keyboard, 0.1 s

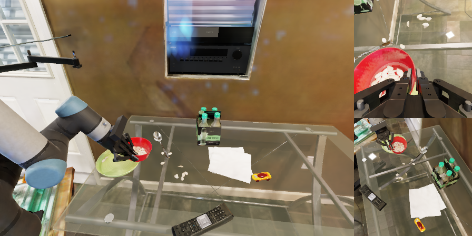R -170 463 502, 54 83 14, -5 19 -98, 7. Camera 549, 0 50 86, 100 1 0

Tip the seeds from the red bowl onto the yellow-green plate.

> a5 r1 s1 j1 x7
